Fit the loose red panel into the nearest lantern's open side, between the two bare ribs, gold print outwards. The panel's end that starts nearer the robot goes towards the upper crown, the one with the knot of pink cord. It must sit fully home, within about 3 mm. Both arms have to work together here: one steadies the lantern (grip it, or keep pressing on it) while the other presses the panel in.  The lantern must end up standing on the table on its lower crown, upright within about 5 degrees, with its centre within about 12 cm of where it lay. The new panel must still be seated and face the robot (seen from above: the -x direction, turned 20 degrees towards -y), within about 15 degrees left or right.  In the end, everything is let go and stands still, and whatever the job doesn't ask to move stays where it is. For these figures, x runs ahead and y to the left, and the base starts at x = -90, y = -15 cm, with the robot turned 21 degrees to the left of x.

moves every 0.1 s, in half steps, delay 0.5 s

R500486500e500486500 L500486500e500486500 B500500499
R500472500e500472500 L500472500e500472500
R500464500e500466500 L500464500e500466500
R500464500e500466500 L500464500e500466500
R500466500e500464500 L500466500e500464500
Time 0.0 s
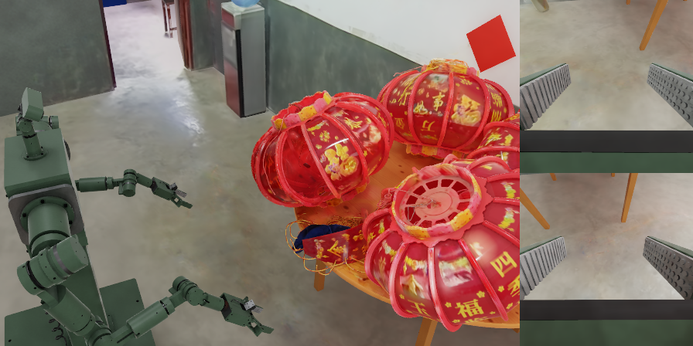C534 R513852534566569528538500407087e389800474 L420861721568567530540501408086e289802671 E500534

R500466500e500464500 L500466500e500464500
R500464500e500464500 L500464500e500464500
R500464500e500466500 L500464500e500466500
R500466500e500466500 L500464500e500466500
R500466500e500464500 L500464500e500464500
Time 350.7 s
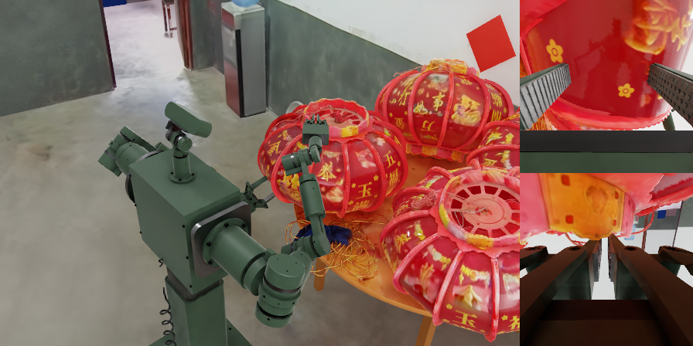C534 R559713665511514598401500511007e547740513 L521784656581449527451414484086e451760606 E500534

R502506501
R503504500
R501506498
R500506500
R500506500
R500506500
R502504501
R502506501 L497500500497500503500
R501508498 L496502499496500507500
R501508498 L497502497497500510500
R502508501 L494502498495500512500
R502508501 L497500495497502510500
R500508500 L499500492496502507500
R500508500 L500500487
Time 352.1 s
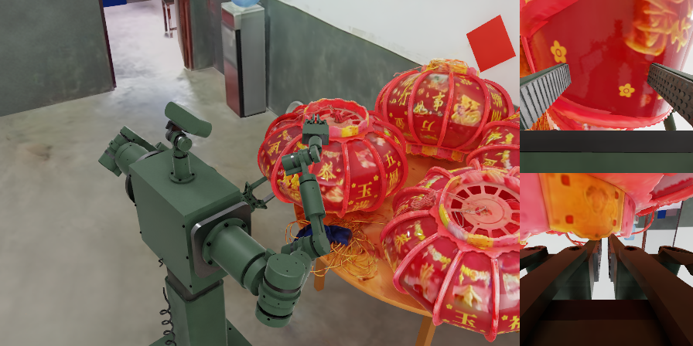C534 R559713664511513599401500511007e547740513 L520785656583453528455412485086e453758605 E500534

R503508500 L503498484
R503508500 L504496485 B499500506
R503508500 L504498488 B499500508
R503508500 L503498490 B499500509
R503508500 L500498490 B499500511
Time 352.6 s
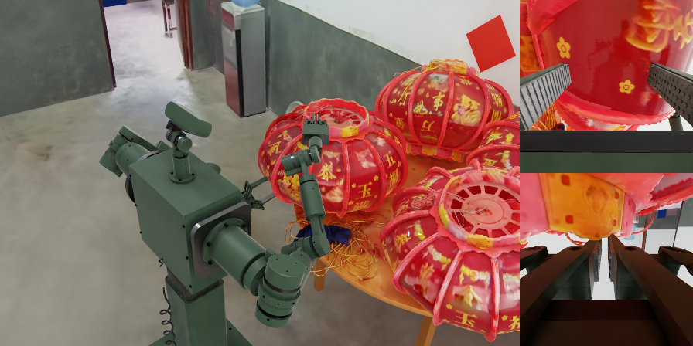C534 R560713664511513598401501511007e547740513 L521785653587459528460409488086e456755602 E500534

R503508500 L500498490 B499500513
R503510500 L502498491 B499500514
R506510499 L502498491 B499500516
R500500500500500500500 L500500500 B500500500
R500500500 L500500500
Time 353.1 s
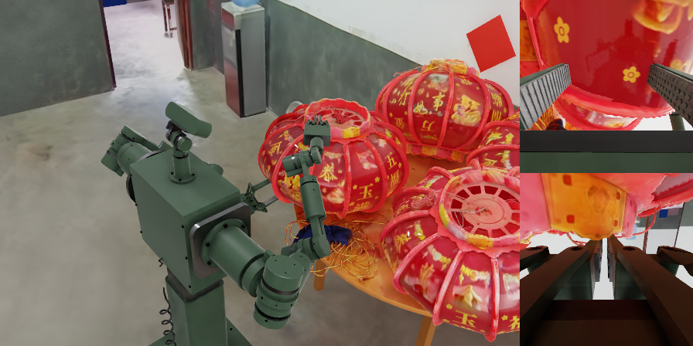C534 R561713662512513598401500512005e546740511 L524785649587459527460409489086e458754600 E500534

R503510500
R503504500 B500500492
R500504500 B500500494
hold
R503504500
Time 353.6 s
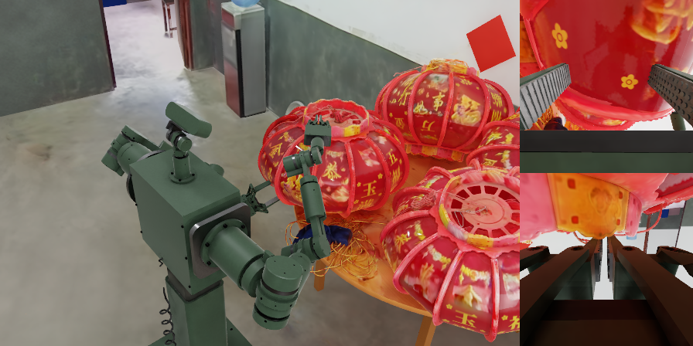C534 R560713663511513599401501511005e546740511 L523785649587458528460409488086e458753599 E500534

R503504500
hold
R503498500 L490504497
R503492500 L479508494
R502488501 L475512493
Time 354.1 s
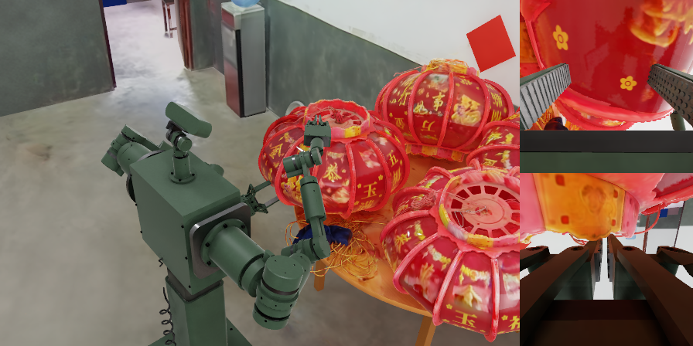C534 R561713662512513598401500512005e547740511 L524785648587459527460409489086e458753599 E500534

R500486500 L478512493
R498488499 L478510493500498500500
R500488500 L476508491498496499500
R500488500 L475508490498494499500
R499490502 L475506490498494499500
R499490502e462502516 L476506491
